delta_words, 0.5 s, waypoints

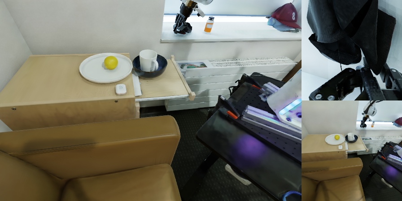R 193 386 1038, -29 95 13, 22 20 -95, 18. Camera 487, 4 72 69, 100 -6 0

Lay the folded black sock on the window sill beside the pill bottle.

R right 2 down 1 near 1 tipaway 0 open 25
